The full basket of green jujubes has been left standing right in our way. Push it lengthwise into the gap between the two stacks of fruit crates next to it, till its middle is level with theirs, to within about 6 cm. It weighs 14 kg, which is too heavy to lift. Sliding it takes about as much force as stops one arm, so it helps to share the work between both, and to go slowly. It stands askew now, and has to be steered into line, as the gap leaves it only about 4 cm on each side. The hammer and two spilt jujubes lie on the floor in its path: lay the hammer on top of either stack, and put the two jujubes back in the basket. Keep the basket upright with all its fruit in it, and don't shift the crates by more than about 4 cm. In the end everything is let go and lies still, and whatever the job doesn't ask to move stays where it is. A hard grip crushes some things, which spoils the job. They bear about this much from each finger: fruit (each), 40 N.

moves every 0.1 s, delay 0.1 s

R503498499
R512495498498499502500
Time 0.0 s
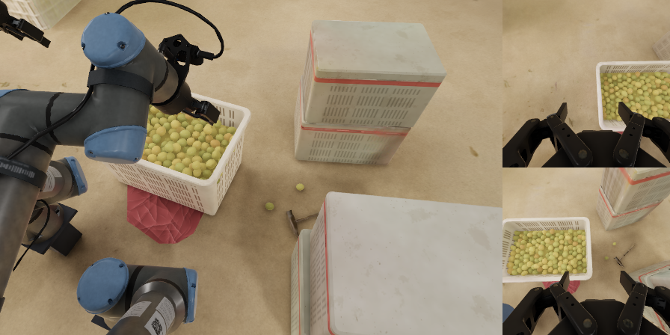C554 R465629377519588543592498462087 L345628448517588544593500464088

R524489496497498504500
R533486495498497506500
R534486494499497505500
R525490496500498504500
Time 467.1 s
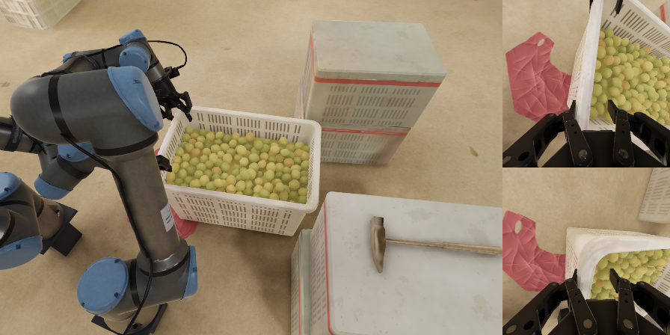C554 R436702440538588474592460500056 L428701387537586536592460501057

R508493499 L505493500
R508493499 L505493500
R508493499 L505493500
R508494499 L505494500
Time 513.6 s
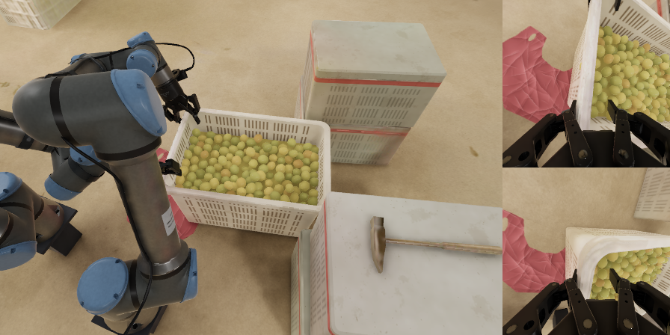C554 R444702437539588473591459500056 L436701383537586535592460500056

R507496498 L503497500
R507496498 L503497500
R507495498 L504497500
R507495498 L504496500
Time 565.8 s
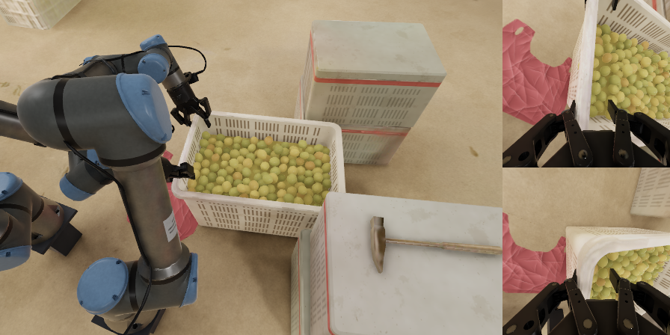C554 R454702433539588472591460500056 L447701380538586533592460500057

R507493500 L504496500
R507493500 L504495500
R508493500 L504495500
R508492500 L504494500
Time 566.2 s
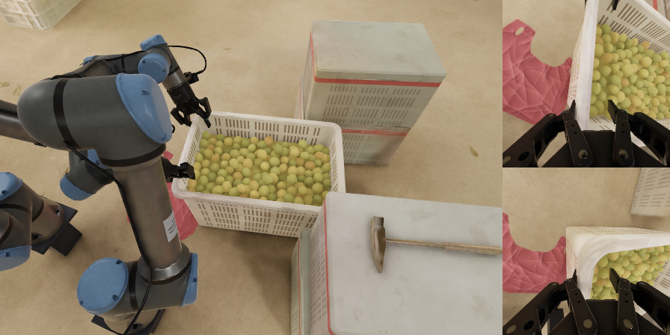C554 R454702433539588472591460500056 L447701380537587533592461500057

R508492500 L504494500
R508492500 L505494500
R508491500 L505493500
R508492500 L505494500
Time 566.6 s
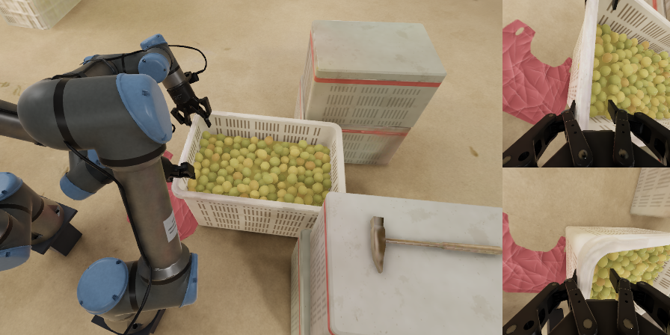C554 R454702433539588472592460500056 L447701380537587533592461500057

R509492500 L505493500
R508493500 L504495500
R508493500 L505495500
R508493499 L505495499
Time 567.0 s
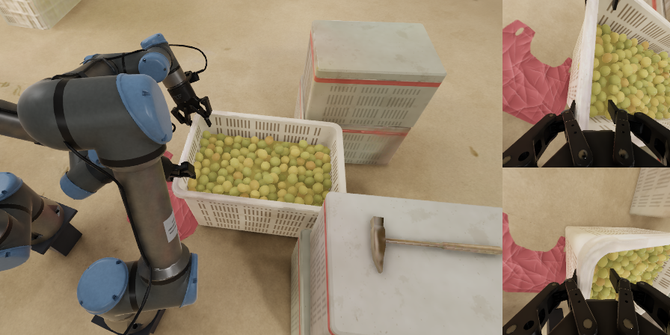C554 R454701433539588472592460500056 L447700380537587533592461500057

R508493499 L505495499
R508493499 L505495499
R508494499 L504496499
R508494499 L505496499
R508494499 L505496499
R508494499 L505496499
R508495499 L505496499
R509494499 L505496499
R509494499 L505496499
R509494499 L506496499
R508495499 L505496499
R509494499 L505496499
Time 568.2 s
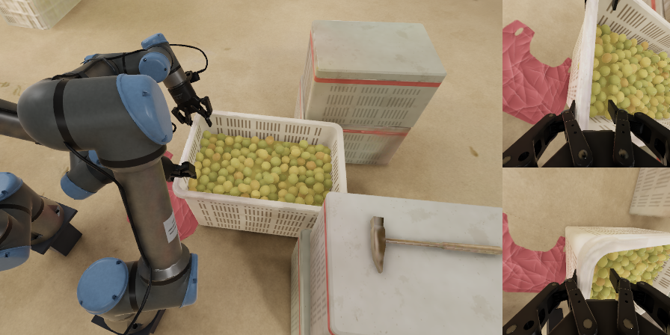C554 R455701433539588472592460500057 L448700379537587534592461500057

R509494499 L505496499
R508494499 L505496499
R509494499 L505496499
R509494499 L506496499
R509494499 L506496499
R509494499 L506496499
R500500500500500500500 L500500500500500500500
R500500500 L500500500
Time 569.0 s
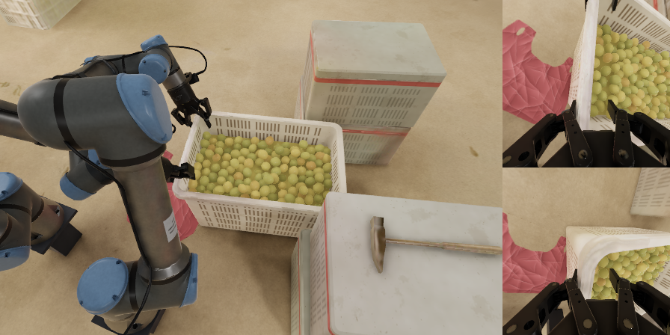C554 R454702433539588472592460500056 L447701379536587533592461500056

R498502501
R495498502
R495498502
R496498502
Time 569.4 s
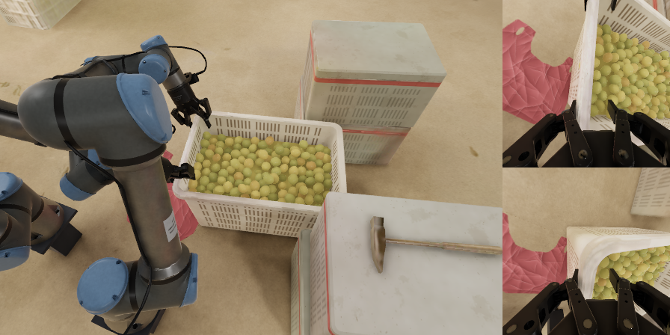C554 R453703433539588472592460500056 L447701379537587533592461500056

R500499501
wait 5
R502500499 L500501500
R503499499 L500502500499500499500
R505499498 L500503501
R505498498 L500504501
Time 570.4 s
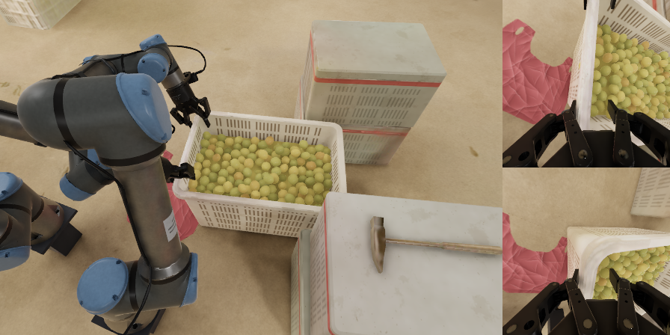C554 R453702433539588472592460500056 L447701379537587533592460500056

R505498498 L501502500
R504497499 L501500500
R504498499 L502499500
R504497499 L503498500
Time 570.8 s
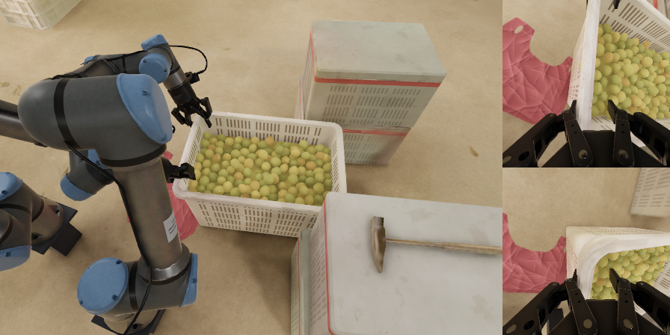C554 R454702433539588472592460500056 L447701379538587533592460500056

R505497499 L504497499
R506497499 L503497499
R507496499 L503497499
R507496499 L504497499
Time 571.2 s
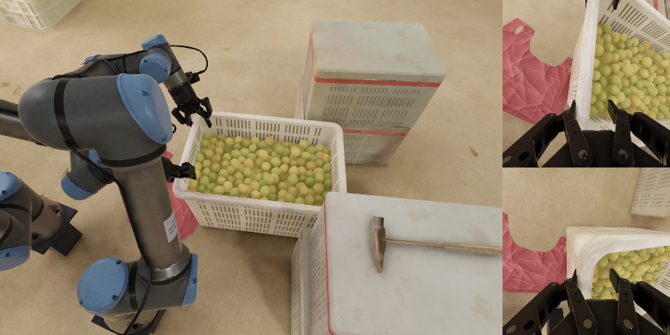C554 R454702433538588472592460500056 L448701379537587533592461500056

R507495499 L504496499
R507495499 L504496499
R508494499 L504496499
R508494499 L504495499
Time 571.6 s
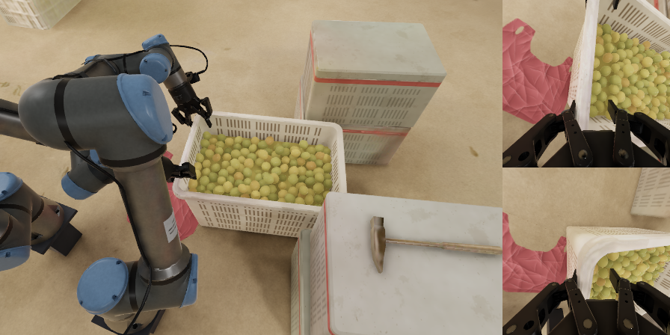C554 R454702433538588472592460500056 L448701379536587533592461501057

R508493499 L505495499
R508493499 L505494499
R509493499 L505494499
R509493499 L505494499
R509492499 L506494499
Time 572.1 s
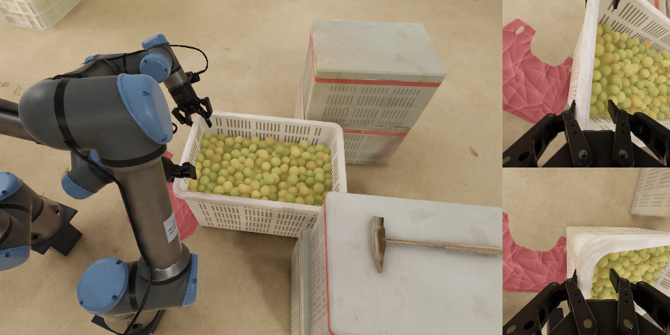C554 R455702433538588472592460500056 L448701379536587533592462501057

R509492499 L506493499
R509493499 L506494499
R508494498 L505495499
R508494498 L505495499
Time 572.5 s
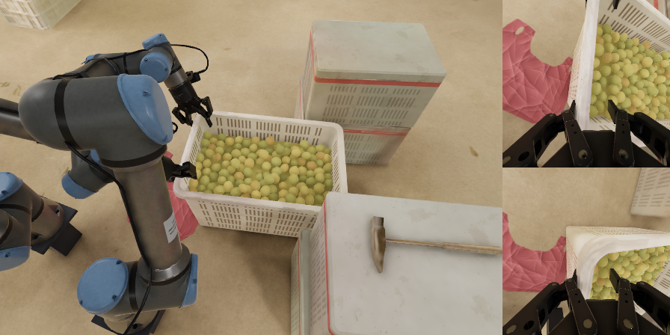C554 R455701433538588472592461500057 L448700379536587533592462501057

R508494498 L505495499
R508494498 L505495498
R508495498 L505496498
R508495498 L506496498
R508495498 L505496498
R509495498 L506496498
R509494498 L506495498
R509494498 L506495498
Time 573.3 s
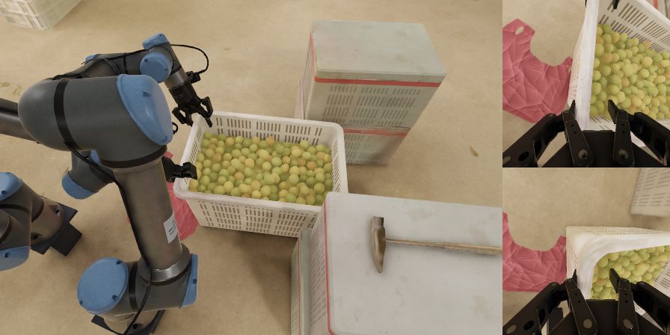C554 R455701433538588472592461500056 L449700379536587533592462501057

R509494498 L506495498
R508495498 L505496498
R508495498 L506496498
R509495498 L506496499
R509495498 L506496499
R509495498 L506496499
R509495498 L506496498
R509494498 L506496498
R509494498 L506495498
R509494498 L506495499
R510494498 L506495499
R509494498 L506495498
R509494498 L506496498
R509495498 L506496498
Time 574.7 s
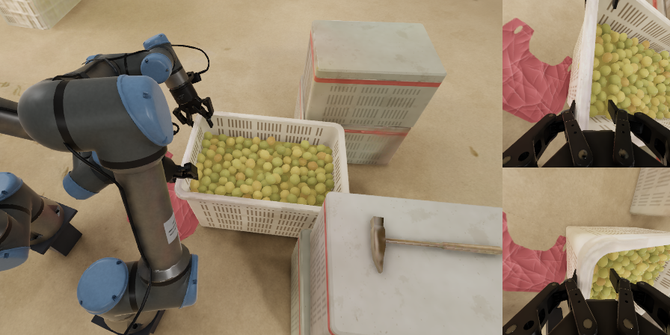C554 R456701432538588472592461500056 L449700378536587533592461501057

R509495498 L506496498
R509494498 L507495498
R510494498 L507495498
R500500500500500500500 L500500500500500500500
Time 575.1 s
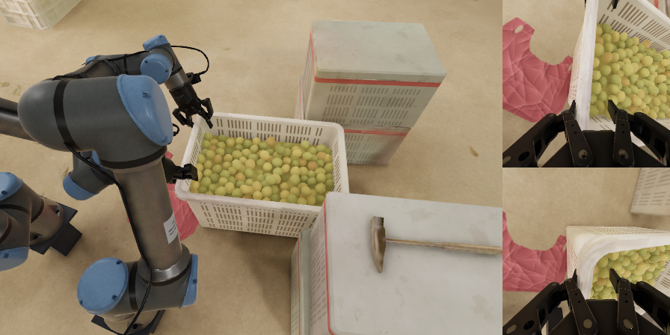C554 R455702432538588472592460500056 L449700378536587533592462501057

R500500500 L500500500
R495500504 L495500504
R496498503 L498500503
R497499503 L498500502
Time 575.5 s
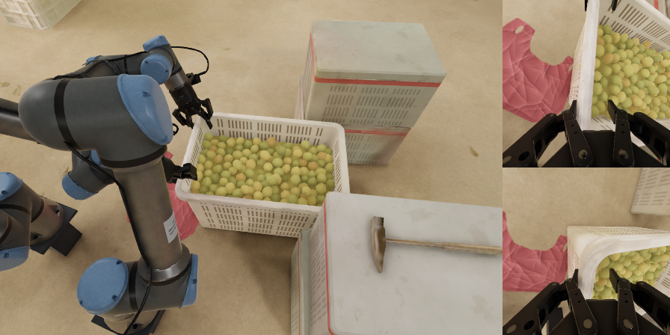C554 R455702432538588472592461500056 L448700379536587533592462501056

L501500500
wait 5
R501500499500500499500 L500501499500501498500
R502499499501500498500 L501501498500501497500
R503499498 L501503498
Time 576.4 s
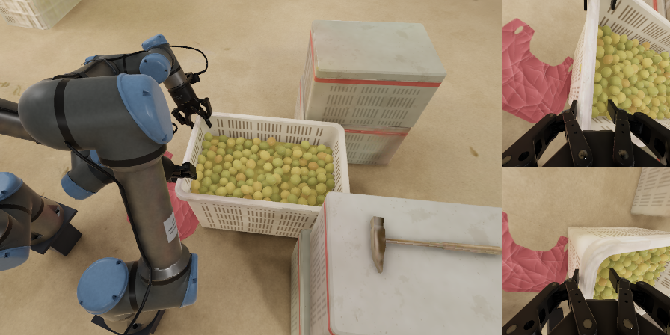C554 R454702433538588472592460500056 L448700379537587533592461500056

R503498498 L502503498
R503498497 L501504498
R504498497 L501503498
R504498498 L502501499
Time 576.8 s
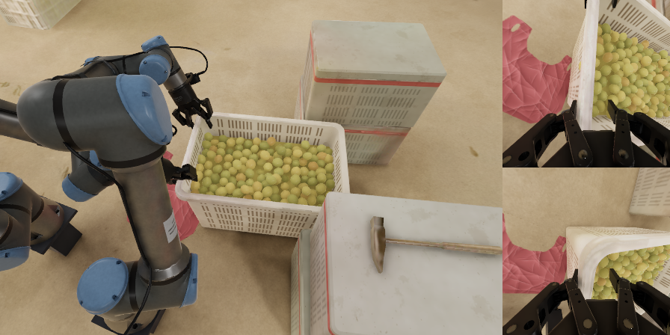C554 R455702432539588472591459500056 L449701378538586532591459500056

R504498499 L502499499
R503498499 L503497500
R504497499 L502497500
R505497499 L503497500
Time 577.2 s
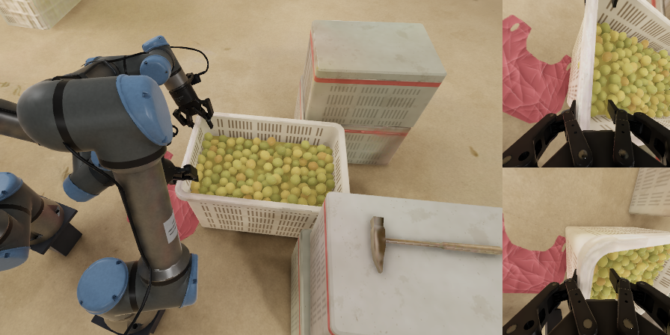C554 R456702432539588472591459500056 L450701378538586532591460500056

R506497499 L503497500
R506496499 L503496500
R506496499 L503496500
R507495499 L503495500
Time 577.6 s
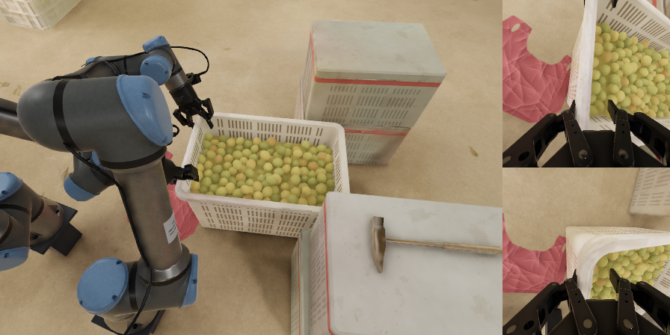C554 R456702432539588472591460500056 L450701378537587532592460500057

R507495499 L504495500
R507494499 L504494499
R507494499 L504494499
R508494499 L504494500
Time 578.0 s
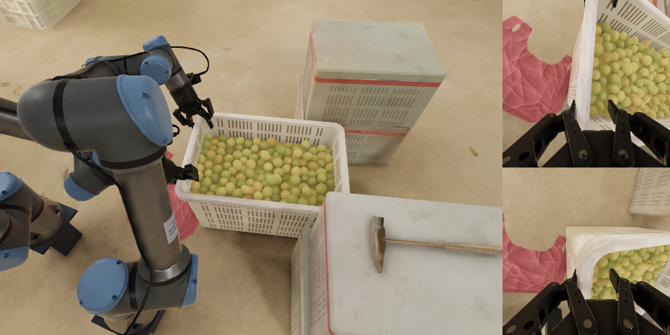C554 R456702432539588472591460500056 L450701378537587532592461500057

R508494499 L504494500
R508493499 L504493500
R508493499 L505493500
R508493499 L505493500
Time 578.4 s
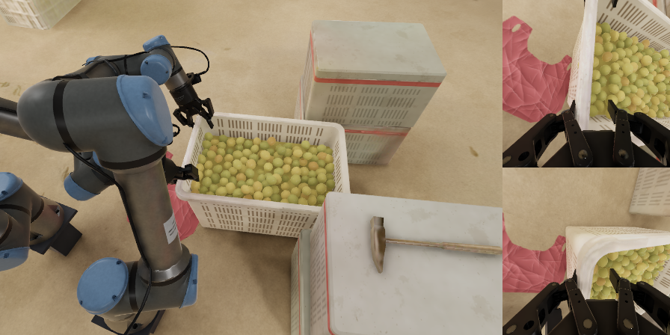C554 R456702432539588472592460500056 L450701378537587532592461500057

R508493499 L505493500
R508494499 L505494500
R508494499 L505494499
R508494499 L505494499
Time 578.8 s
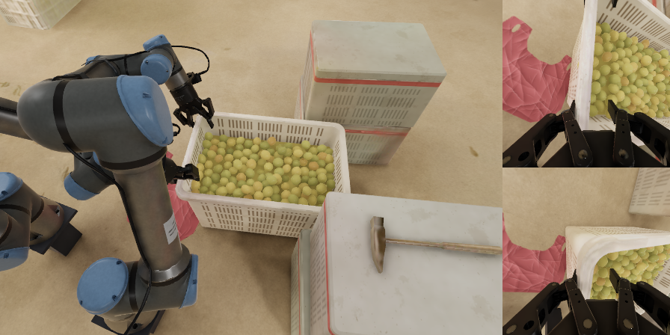C554 R456701432539588472592460500056 L451700378537587532592461500057

R508495499 L505495499
R508495499 L505495500
R508495499 L505495500
R508495499 L505495499
R509495499 L505495499
R509495499 L505495499
R508495499 L505495499
R508495499 L505495499
R509495499 L506495499
R509495499 L505495499
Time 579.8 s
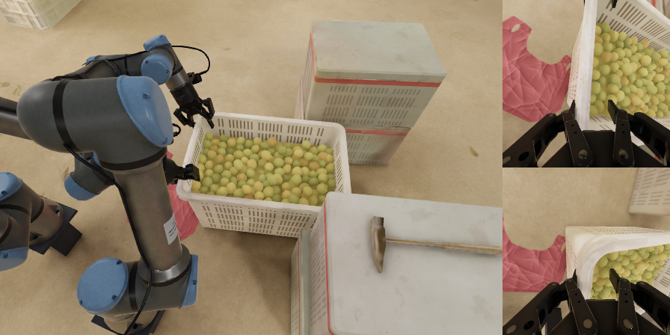C554 R457701431539588472592460500057 L451700377537587533592461500057

R508495499 L505495499
R500500500500500500500 L500500500500500500500
L500500500
R499496503 L500497501
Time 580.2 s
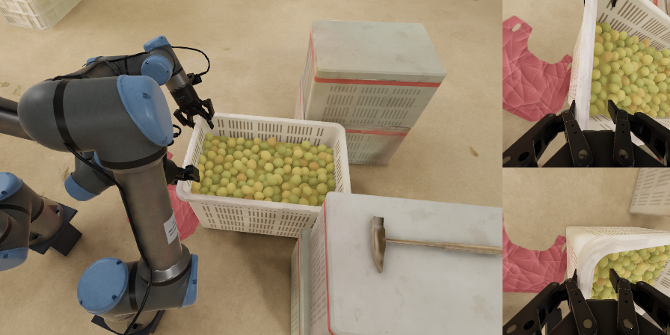C554 R456702431538588472592460500056 L450701377536587532592462500057

R496496507 L498497503
R496494505 L497498503
R497499502 L497499502
hold
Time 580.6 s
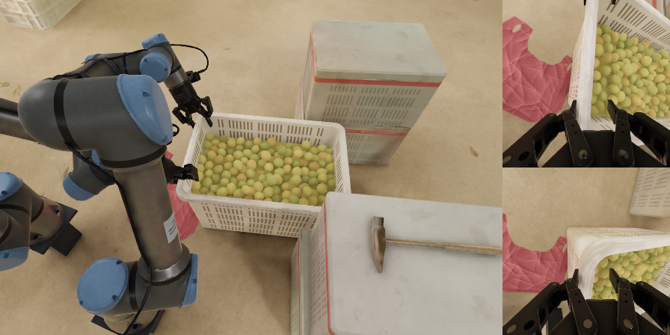C554 R455701433539588472592460500056 L450700378537587532592461500056

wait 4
R501500499 L500501500500500499500
R502500497 L500502500500500498500
R503501496 L501503499
R503500496 L501503499
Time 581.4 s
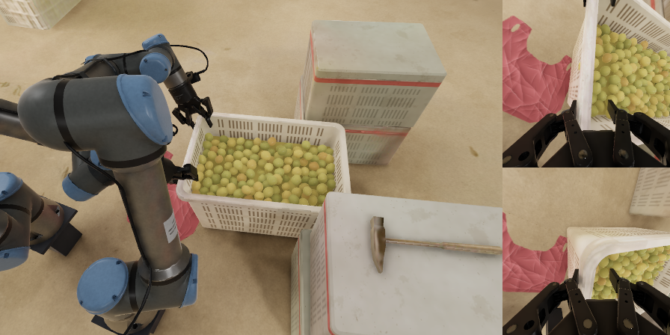C554 R455701433539588472592460500056 L450700378538587533592460500056

R503500497 L501503499
R503500497 L501503499
R504500498 L501501499
R504499500 L502500498
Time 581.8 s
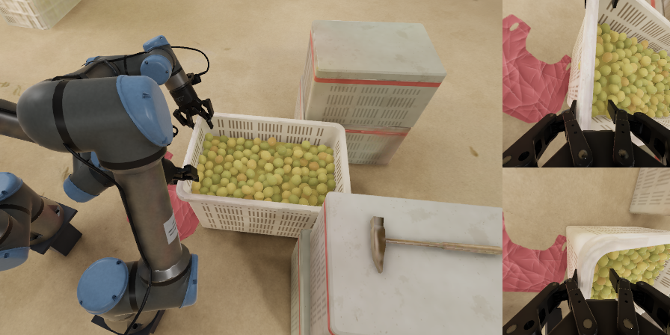C554 R456702431539588472592460500056 L450701378539586533591459500056

R504498501 L503498499
R505497500 L504497499
R506497500 L503497500
R506497500 L503497500
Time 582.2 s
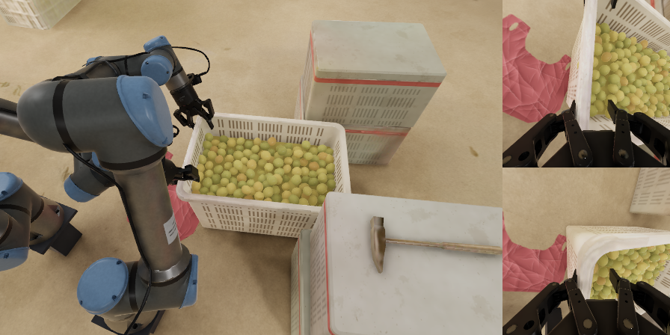C554 R456702431538588472592460500056 L451701377538586533591459500056

R507496500 L503497500
R507496500 L504497500
R507495500 L504496500
R507495500 L504496500
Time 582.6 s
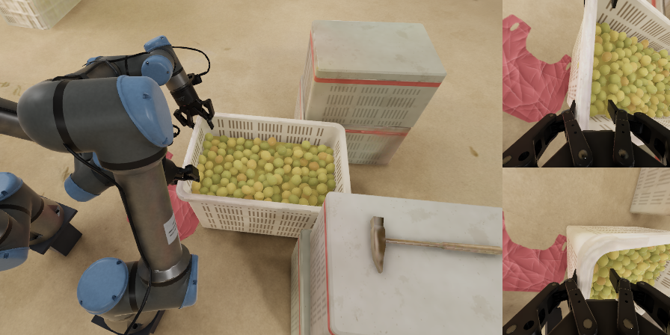C554 R456702431538588472592461500056 L451701377538587532592460500057

R508494500 L504495499
R508494500 L504495499
R508493500 L505494499
R509493500 L505494499
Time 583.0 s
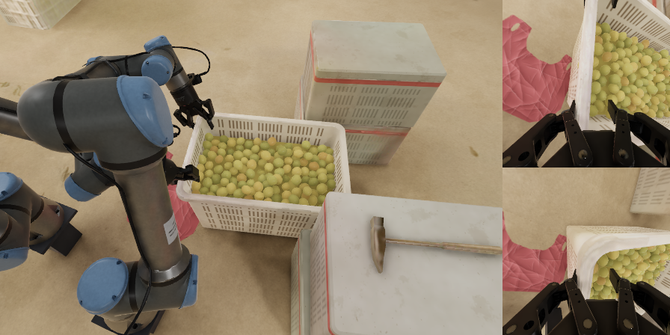C554 R456702431538588472592461500056 L451701377537587533592461500057

R508493500 L505494499
R509493500 L505494500
R509493500 L505493500
R509493500 L505493500
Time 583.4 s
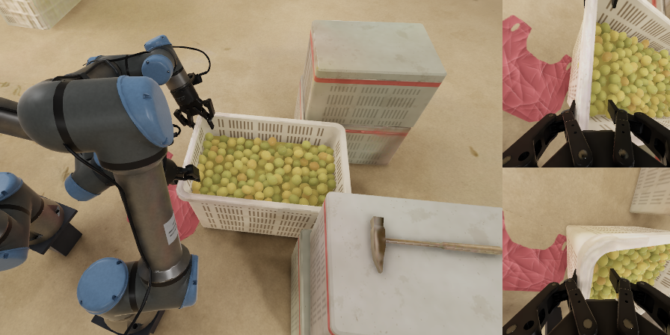C554 R457702431538588472592461500057 L451701377537587532592461500057

R509493500 L505494499
R509493500 L506494499
R508494500 L505495499
R509494500 L505495499
R508495500 L505495499
R509495500 L506495499
R509495499 L506495499
R509495499 L506496499
R509495499 L506496499
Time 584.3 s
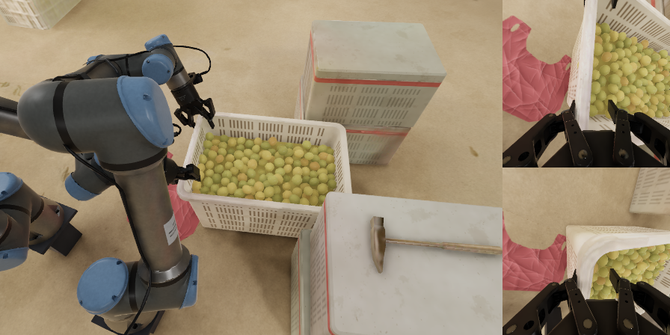C554 R457701431538588472592461500057 L451700377537587533592461500057

R509495499 L506495499
R500500500500500500500 L500500500500500500500
R500500500 L500500500
R499499501 L500497503
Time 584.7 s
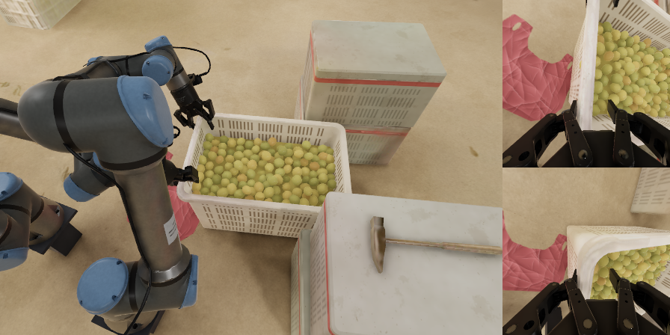C554 R456702431537588472592461500056 L450701377536587532592461500056

L497500502
L497500502
hold
hold
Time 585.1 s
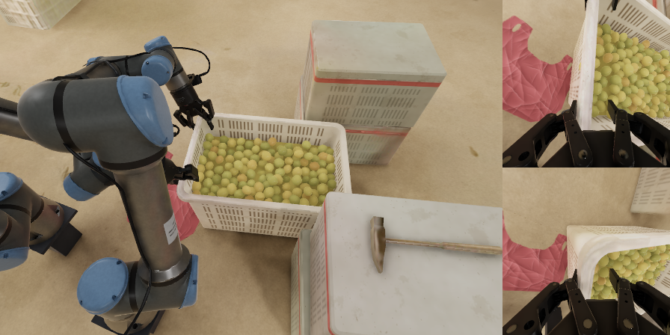C554 R456702431538588472592461500056 L450701377537587532592461500056

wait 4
R501500500 L501501499
R501500500501500498500 L501502498499501499500
R502499499 L501503498
L501503498
R502499499 L502501499
R503499499 L502499499
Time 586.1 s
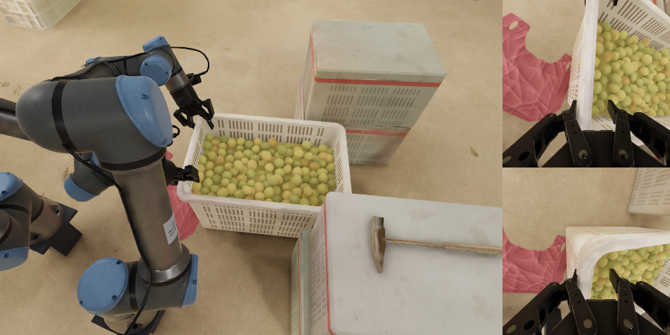C554 R457702431539588473591459500056 L450702377538587531592460500056

R504499499 L503497499
R505499499 L503497499
R506498499 L503497500
R507498499 L503497500
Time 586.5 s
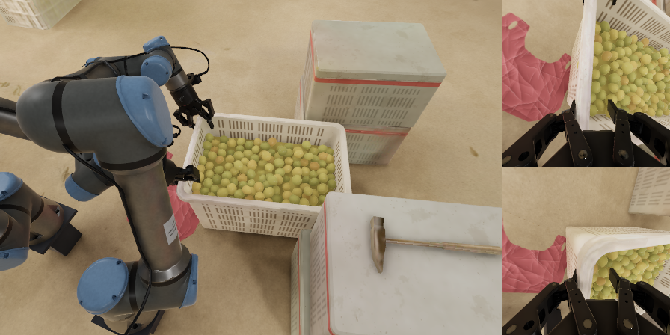C554 R457702431539588473591459500056 L451701377538587531592460500056

R507497499 L503497500
R507497499 L504496500
R508496498 L504495500
R508496499 L504495500
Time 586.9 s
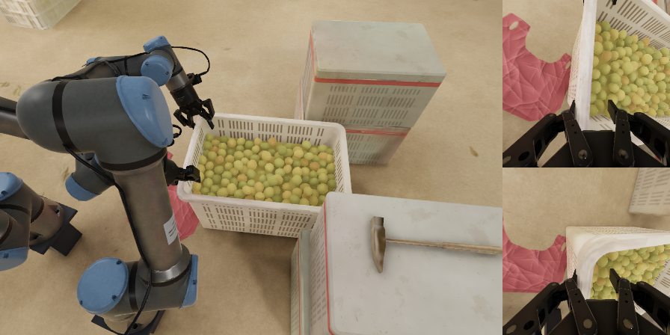C554 R457702431539588473592460500056 L451701377537587531592461500057

R508495498 L504495500
R508496498 L504495499
R508495498 L505494499
R509495498 L505493499
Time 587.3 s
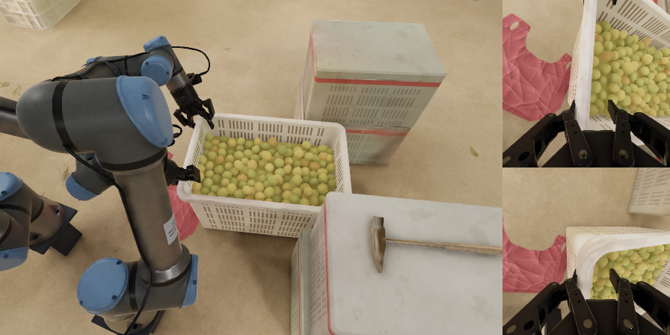C554 R457702431539588473592460500056 L451701377537588531592461500057

R509494498 L505493499
R509494499 L505493500
R509494499 L505493500
R509494499 L505493500
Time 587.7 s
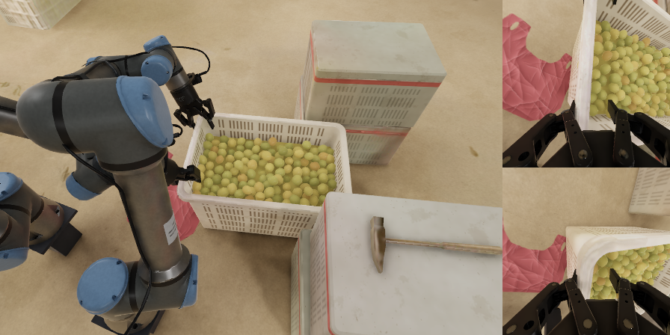C554 R457701431539588472592460500056 L452701377536588531592462500057

R509495498 L505493500
R509495498 L505493499
R509495498 L505494499
R509495498 L505494499
R509496498 L505494499
R509496498 L506494499
R509496498 L506495499
R509496498 L506495499
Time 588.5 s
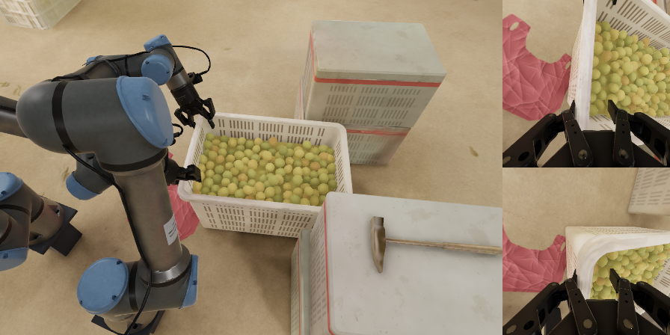C554 R457701431539588473592460500057 L452700377536588531592462500057

R509496498 L505495499
R500500500500500500500 L500500500500500500500
R500500500 L500500500
R498498502 L498500501
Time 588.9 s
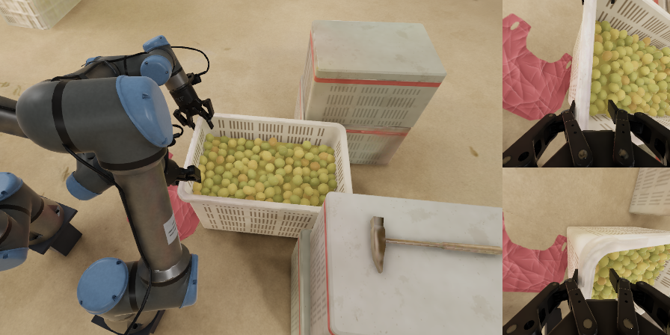C554 R456702431539588473592460500056 L451701376536588531593462500057

R500498501 L496498503
R497499502 L495498503
L497499502
hold
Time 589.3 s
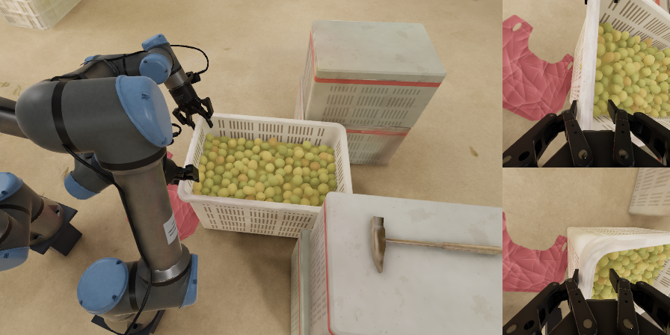C554 R456701431539588473592460500056 L450701377536588531593462500056

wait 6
R502501499 L501500499501500498500
R503501498 L501501499501500496500
R504502498 L501503498501500497500
R504502498 L501503498
